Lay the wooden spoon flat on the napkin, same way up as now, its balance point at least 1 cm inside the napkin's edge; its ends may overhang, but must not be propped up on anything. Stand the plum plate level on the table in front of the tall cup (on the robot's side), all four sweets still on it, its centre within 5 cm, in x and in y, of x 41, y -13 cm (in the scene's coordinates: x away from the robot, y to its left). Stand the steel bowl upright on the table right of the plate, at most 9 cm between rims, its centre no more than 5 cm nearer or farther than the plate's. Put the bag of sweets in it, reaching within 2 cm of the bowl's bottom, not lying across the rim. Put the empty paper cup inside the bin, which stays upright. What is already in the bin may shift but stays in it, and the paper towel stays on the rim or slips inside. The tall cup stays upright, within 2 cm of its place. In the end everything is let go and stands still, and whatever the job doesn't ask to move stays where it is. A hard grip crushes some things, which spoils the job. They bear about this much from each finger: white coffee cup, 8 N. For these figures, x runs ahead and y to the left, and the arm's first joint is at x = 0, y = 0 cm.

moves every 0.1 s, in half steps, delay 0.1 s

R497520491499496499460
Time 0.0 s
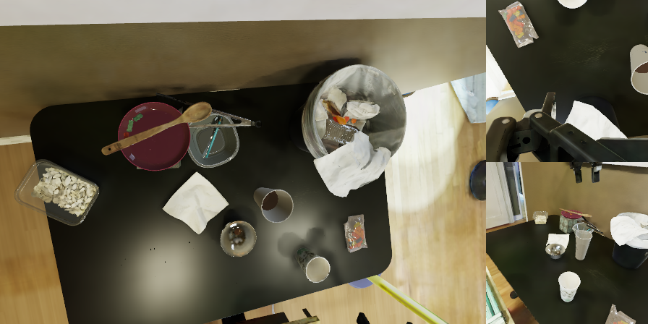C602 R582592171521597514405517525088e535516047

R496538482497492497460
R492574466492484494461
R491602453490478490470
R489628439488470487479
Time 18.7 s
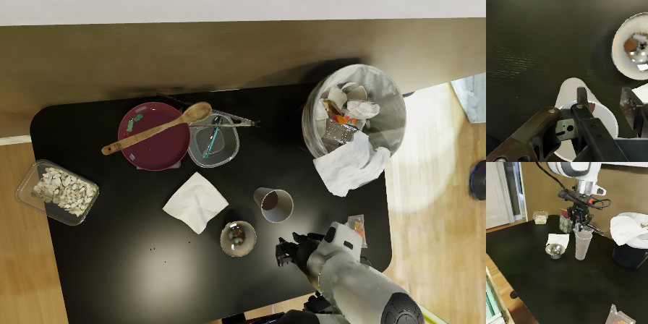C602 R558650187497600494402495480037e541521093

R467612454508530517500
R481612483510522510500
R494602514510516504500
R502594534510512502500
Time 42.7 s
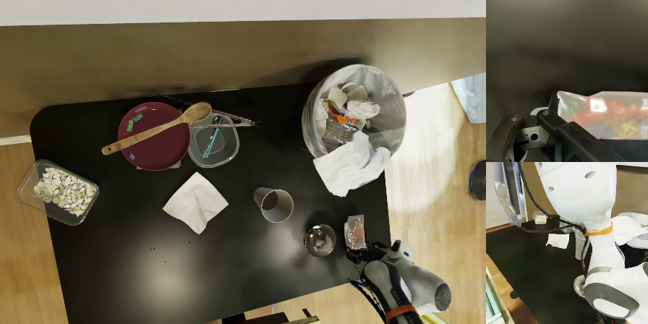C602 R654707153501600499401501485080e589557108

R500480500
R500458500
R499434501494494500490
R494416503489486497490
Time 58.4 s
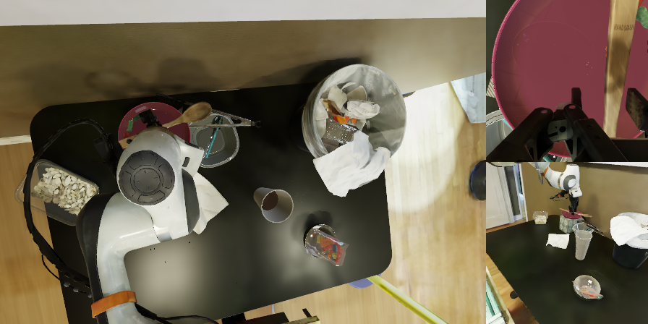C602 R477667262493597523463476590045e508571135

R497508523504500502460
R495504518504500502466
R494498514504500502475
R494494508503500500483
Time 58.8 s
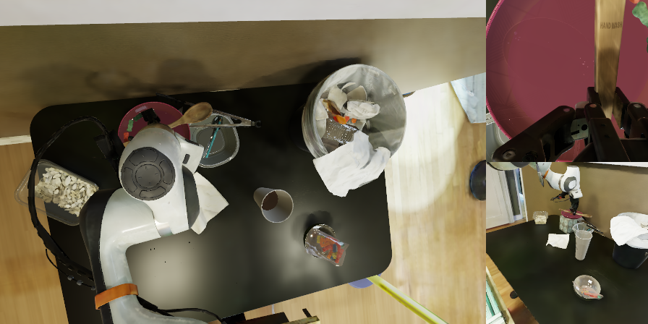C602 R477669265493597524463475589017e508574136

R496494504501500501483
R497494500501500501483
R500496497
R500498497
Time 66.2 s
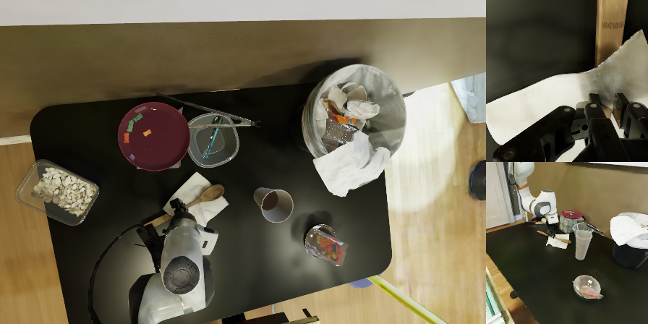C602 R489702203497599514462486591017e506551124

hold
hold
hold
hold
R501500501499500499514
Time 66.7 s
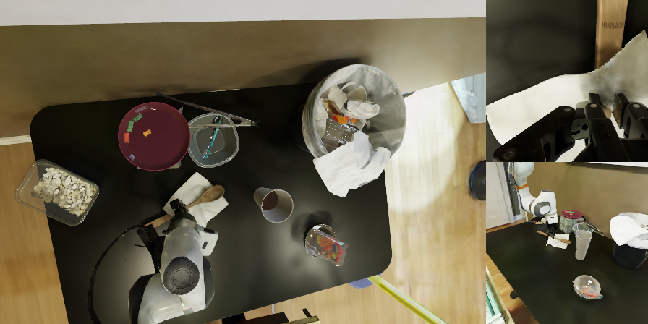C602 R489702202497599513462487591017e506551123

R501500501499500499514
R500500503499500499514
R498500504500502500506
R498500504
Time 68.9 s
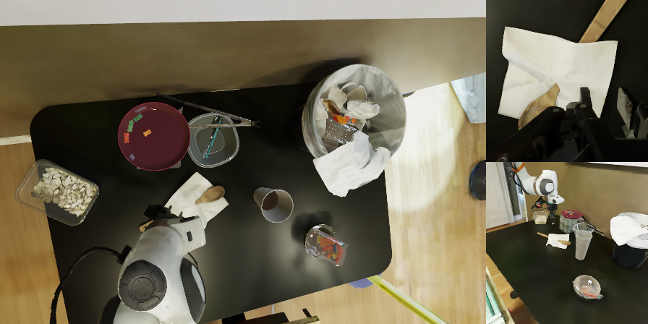C602 R483677205507600504416504554031e508540115

R479456533492414480500
R481456535495414480500
R482458536498412480500
R482458536499412479500
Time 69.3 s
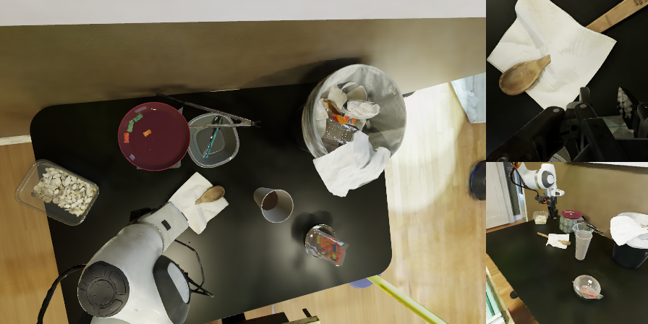C602 R479670209515599505402514515031e508540114

R481458535500412480500
R481456535502414479500
R481454532505414479500
R481452532508414479500
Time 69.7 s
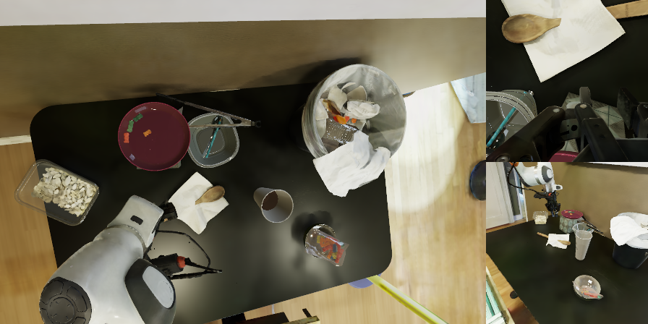C602 R476664214521597513406524475031e507539114

R479452531509412480500
R475452532513412482500
R471454530515410483500
R471456525514410486500
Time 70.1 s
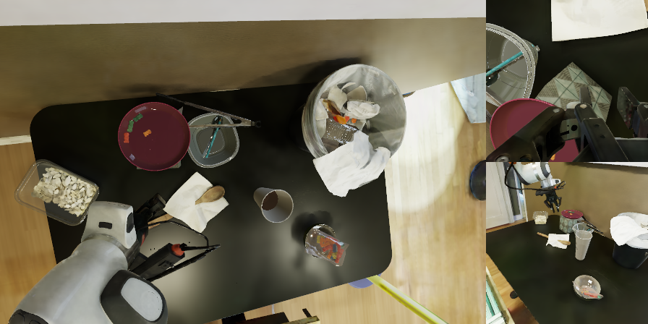C602 R474656219524594525427535442031e508537112

R471458522513410485500
R473460521513410485500
R478486526513422488500
R484514532510432490500
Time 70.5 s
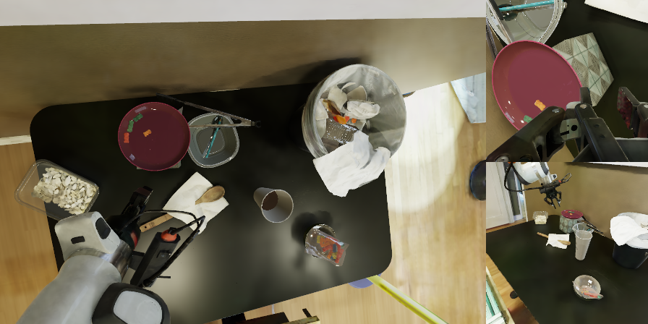C602 R470650225519590540459544420031e509535110

R491544534506452494500
R492566535504468499500
R489558527501480501500
R482542522503484503500
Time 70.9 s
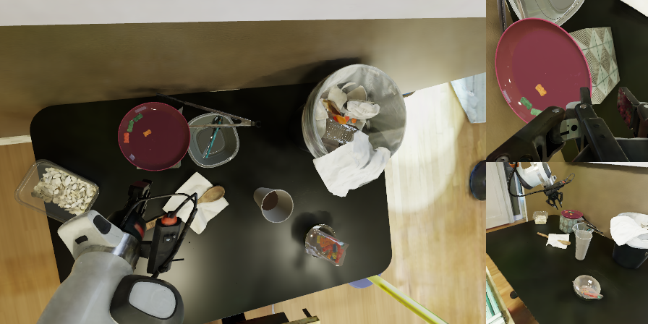C602 R471652228515588545476547415031e510536112

R481522518503486503500
R480508516506486503500
R483504514504488502500
R484506512503488503500
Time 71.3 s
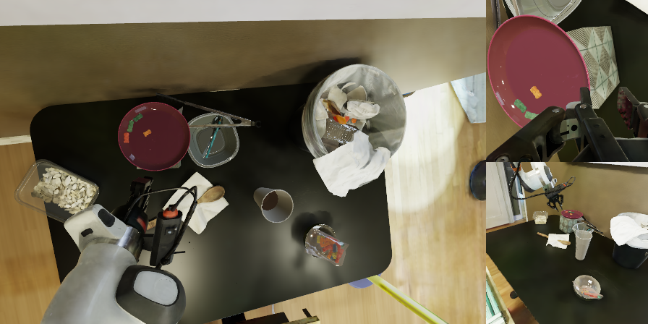C602 R471657230514588545477547415031e510539115

R488508508503490503500
R491510505501494501500
R496508504
R496504501
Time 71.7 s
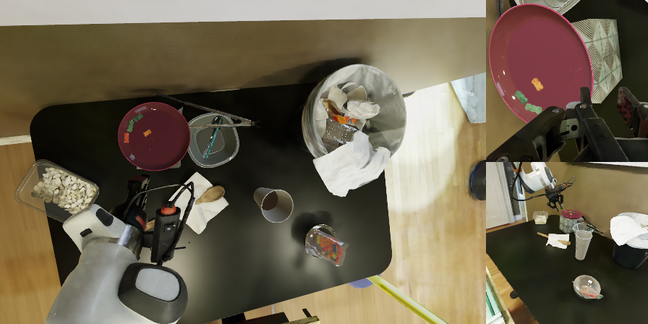C602 R469657231511588547481548415031e510540116

hold
hold
R501496499
R503498497
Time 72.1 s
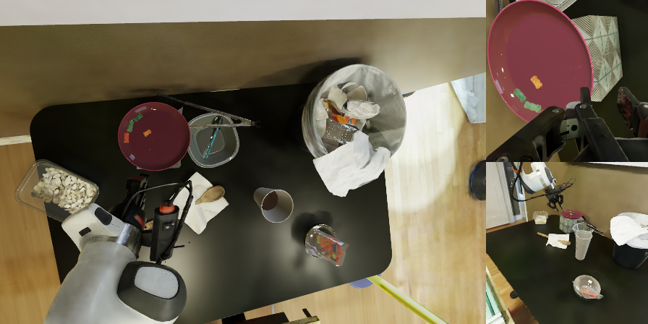C602 R468658232511588547481548415031e510540116

R503498497
R503498497
R503498497
R503498497
R503498497
R503498497
R503498497
R503498497
R503498497
R503498497
R503498497
R504516504
R504532513
R505548520
R504556527
R498548530
R495542532
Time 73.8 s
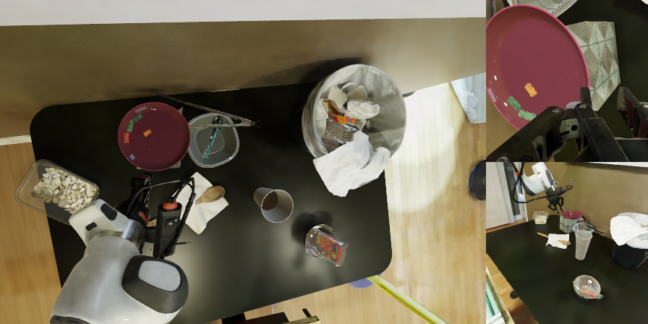C602 R470662232512588546481547414031e510542118

R492536532
R492532532504498504500
R492526530504498504500
R492526527504498504500
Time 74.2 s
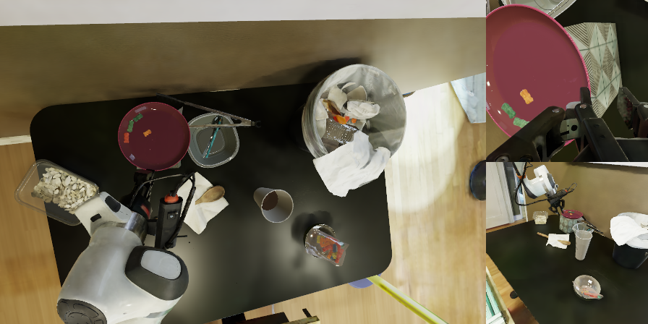C602 R471666234512588545481547414031e509545121

R491526525504498504500
R490522524504498504500
R490524524506498503500
R491524525506498503500
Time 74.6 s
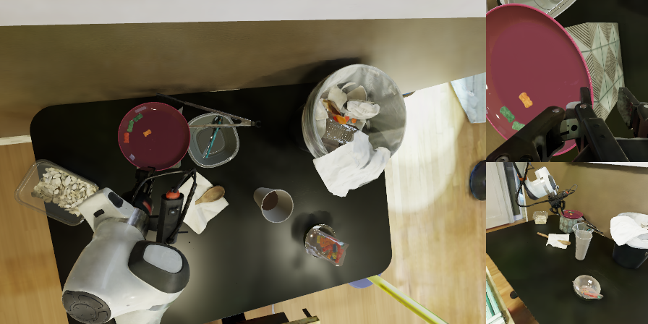C602 R471668235512588545480547414031e509547122

R491522522
R491518520504498504481
R490514518504498504481
R490510515504498504484
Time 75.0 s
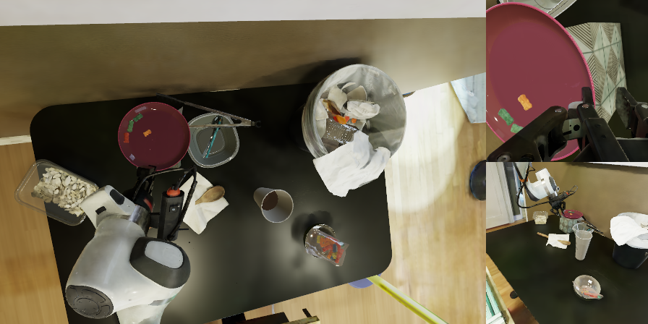C602 R471670236512588545481547414024e508549123

R490510515504498504493
R490510512
R493512513
R496508510
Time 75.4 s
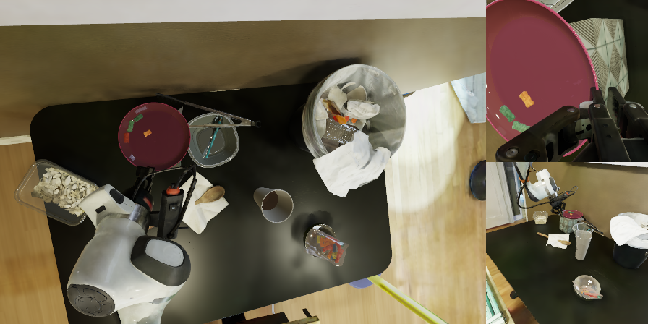C602 R470670237511588546481548414012e508549123

R497504506
hold
hold
R499496499
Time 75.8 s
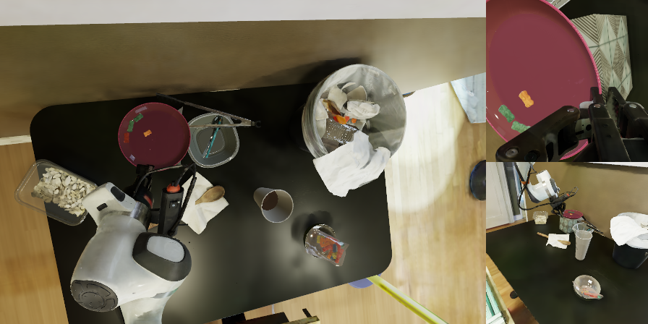C602 R470672238510588547481548414012e508551124

R500496497499500499488
R500498497499500499488
R500498497499500499491
R502500496
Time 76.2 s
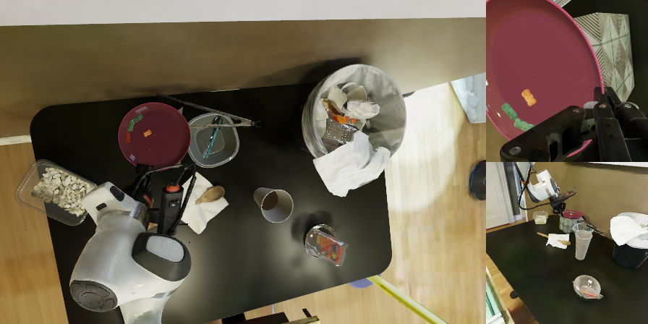C602 R470671239510587547481548415005e508551124

R503500494
R503500494
R503500494
R503500494
R503500494
R503500494
R502500496
R502500496
R502500496
R502500496
R502500496
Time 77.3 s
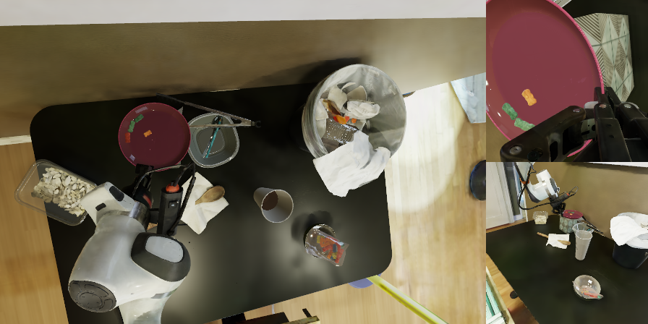C602 R470671239510588547481548415004e508551124

hold
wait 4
R500478497
R500456497
R508442476500508500496
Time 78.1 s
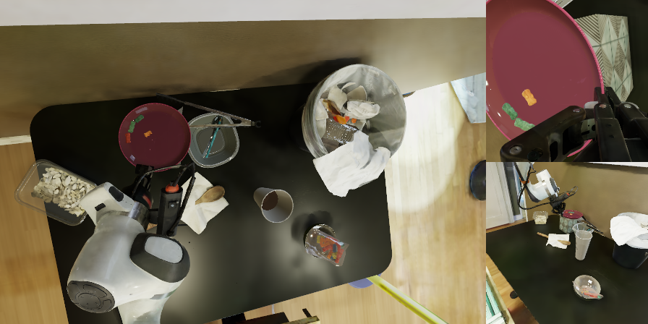C602 R470671238511588547481548414004e508550124

R515430458501514501496
R533446416503528503496
R545466379503542503496
R556482353504550502496
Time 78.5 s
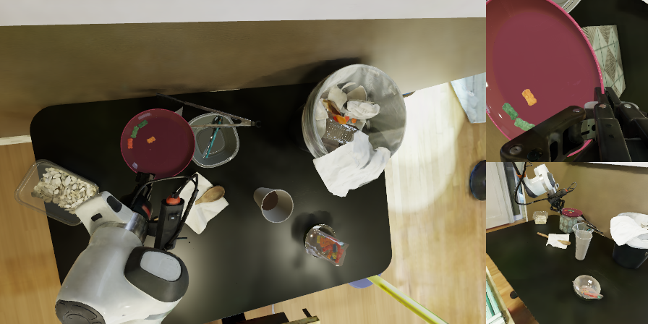C602 R472664232515588545475547415004e509543119

R562488339504552502496
R565486339507554502496
R569484340507554502496
R570482345507556502496
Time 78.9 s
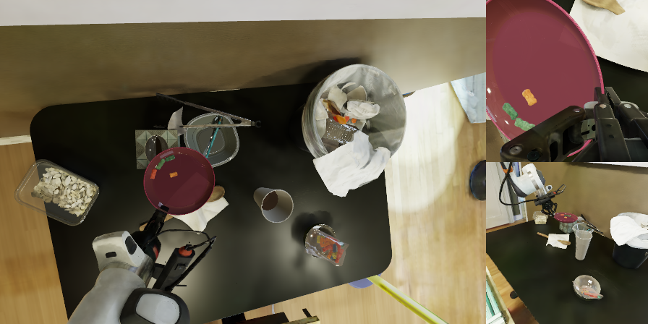C602 R480666208527589538455546424004e508534107

R572484349508556503496
R577488358510558502496
R583494363510560502496
R594502381510562502496
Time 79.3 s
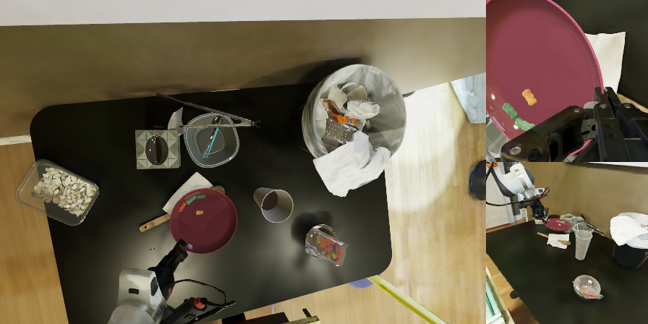C602 R491667183538588528435547440004e512526097

R599510395511562503496
R609522424511562503496
R616532445511562503496
R624542479511560503496
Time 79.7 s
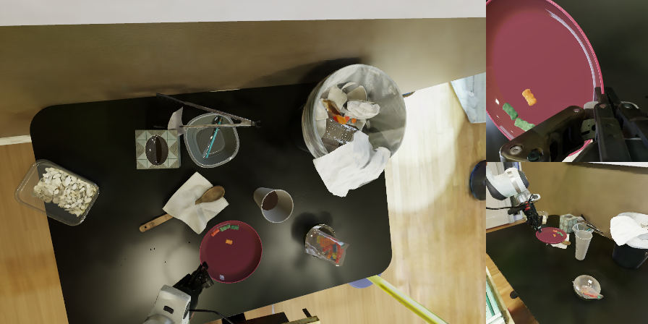C602 R505671166545587517422548459004e516522092

R629552507510560504496
R625564530510556504496
R619576541510552504496
R591584546510542504496
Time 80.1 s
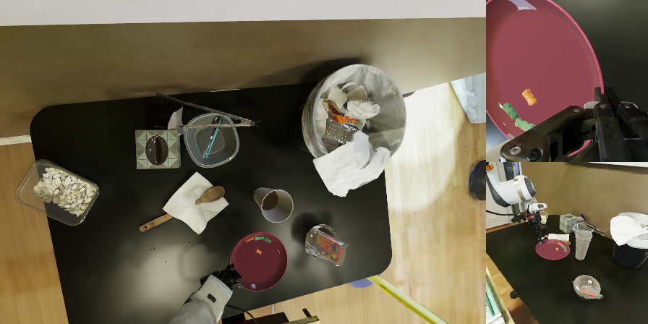C602 R526677159550587504415550484004e518523095

R567586550510532504496
R534588550511520503496
R513590548511512503496
R500576547510508502496
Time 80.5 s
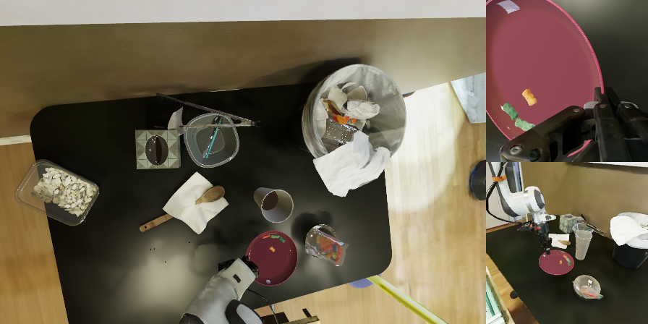C602 R539689159549587495413549499004e517530107

R496560548510504502496
R496546548510502502496
R493536548511502503496
R492530544511502503496
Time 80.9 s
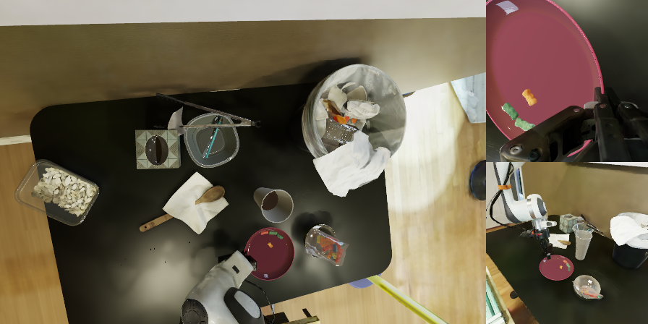C602 R540697160550587494413550501004e513536113

R493530542511502503496
R492524541511502503496
R493518539511502503496
R495512541511500503496
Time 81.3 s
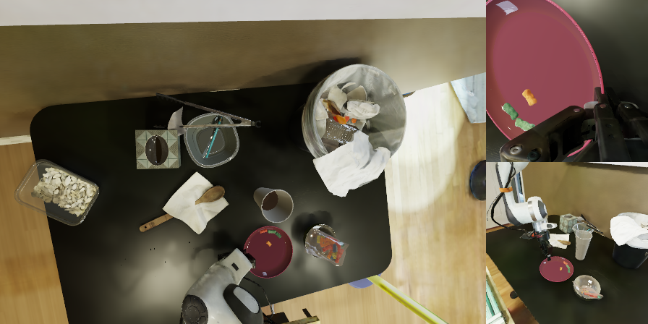C602 R540700160549587494413550501004e512538115

R495510541511500503496
R495508541511500503496
R495508541510500502496
R498508535508500500496
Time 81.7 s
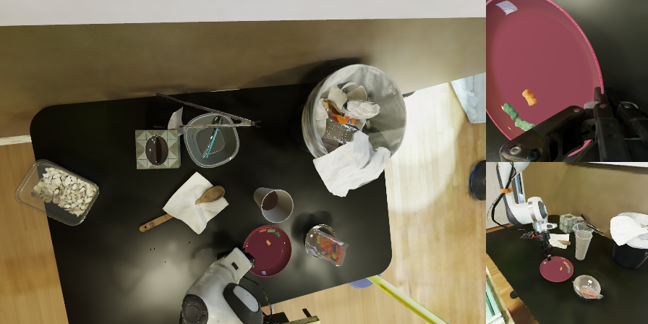C602 R539700161548587495413549503004e512539116

R501506524
R501504513
R501502504
hold
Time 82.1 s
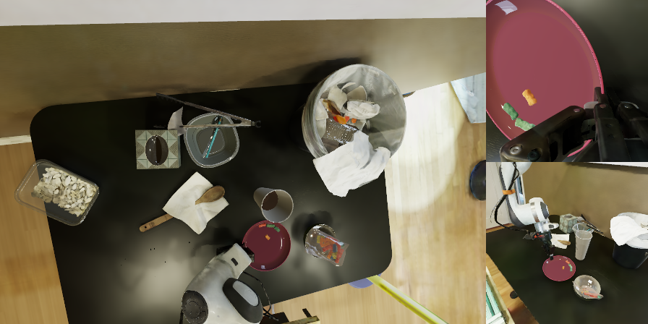C602 R539701165548587497413548504004e511541117

R500496497
R499496496
R499496496
R499496496
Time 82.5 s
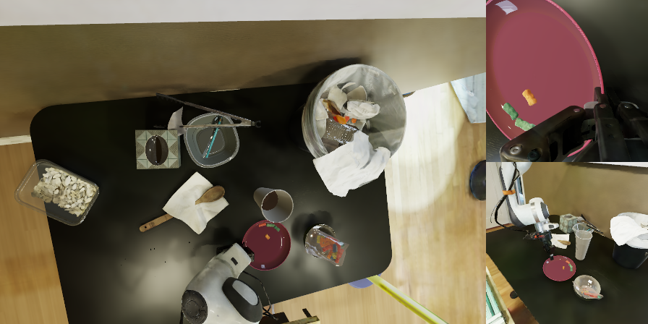C602 R539702165549587498413549504004e511541117

R500496497
R502496496
R502496496
R502496496
R500496497
R499498496
R500496497
R500496497
R500496497
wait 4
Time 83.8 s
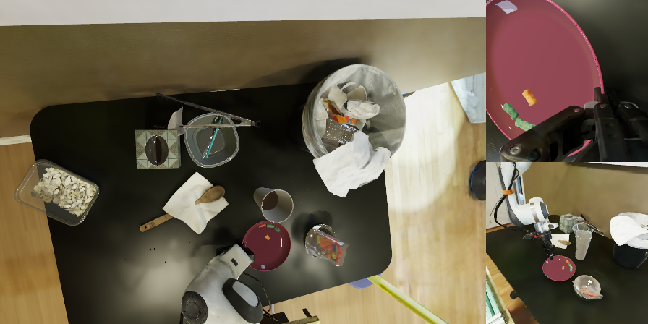C602 R539701165548587498413549504004e511541117

hold
hold
R501502501500500500514
R501502501500500500513
R501500501500500500512
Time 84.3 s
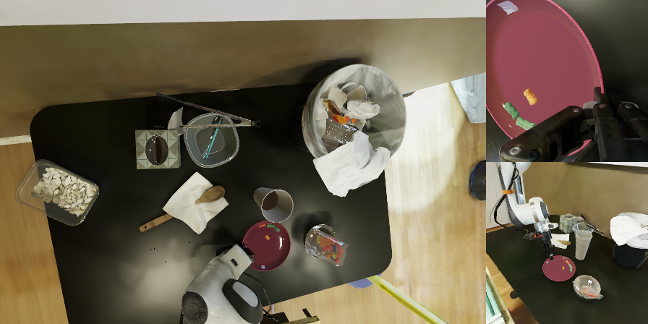C602 R539701165548587498413548504010e511540117

hold
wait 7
R490484501
R482468501
R473448501
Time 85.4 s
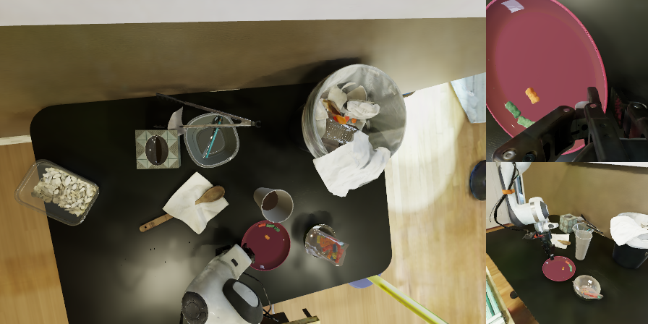C602 R539701165548588498413548504018e511540116

R468434495
R463406491497500500540
R462382486496500501540
R468358484496500501540
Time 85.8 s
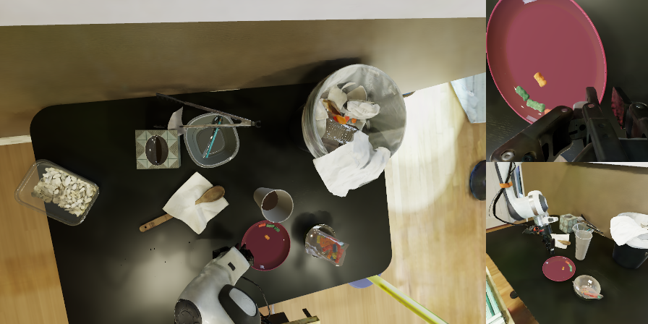C602 R536691168549587499413549505025e514534110

R472344479497500503540
R479362475496500504540
R482386473496500504540
R484432471494502506534
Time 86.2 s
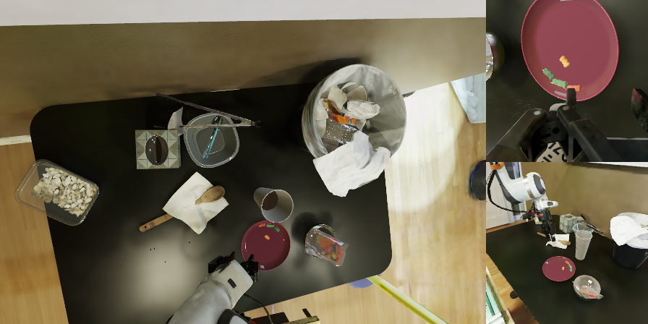C602 R534671169550587500414550505059e521523097

R484468474493502504525
R485494478494500503516
R485506481494500503508
R486508486
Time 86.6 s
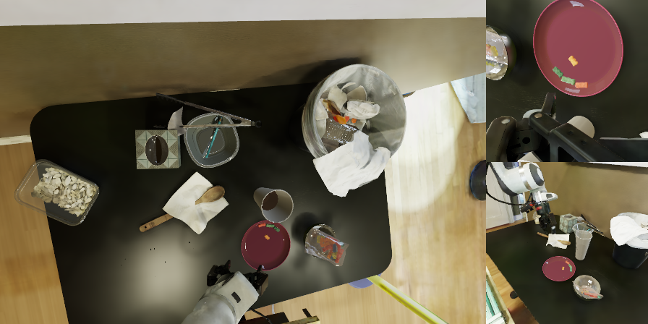C602 R534663167549587500413549505089e526520089

R485506490
R487504493
R490502496
R496502498
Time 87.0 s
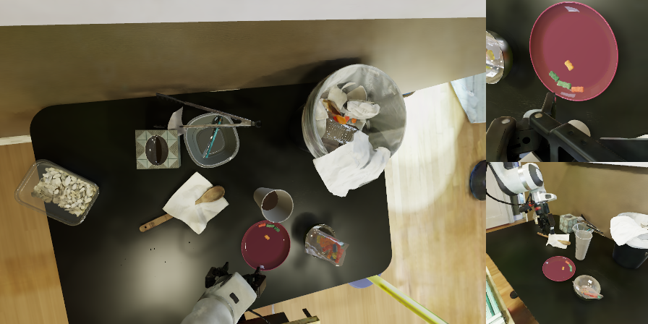C602 R532664165548588498412548504088e525520089

hold
hold
hold
hold
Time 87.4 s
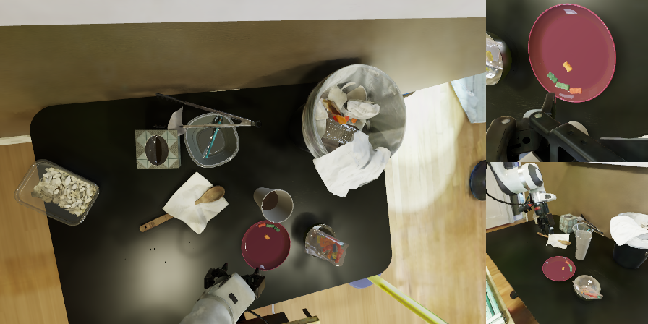C602 R532664165548588498412548504088e525520089

hold
hold
hold
hold
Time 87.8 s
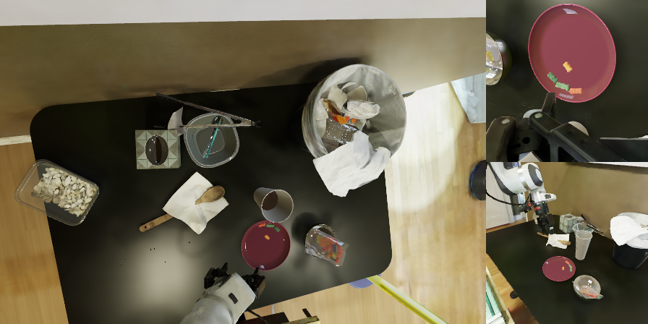C602 R532664165548588498412548504088e525520089

hold
hold
hold
hold
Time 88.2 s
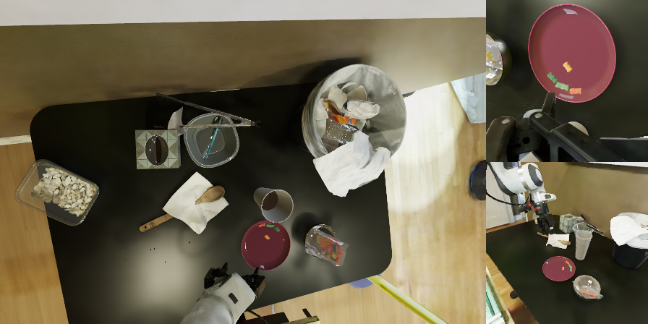C602 R532664165548588498412548504088e525520089

hold
hold
hold
hold
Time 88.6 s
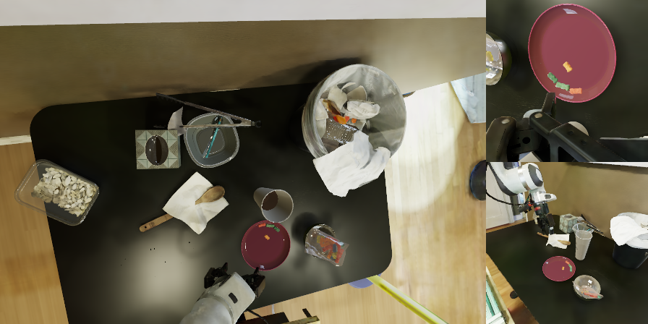C602 R532664165548588498412548504088e525520089

done
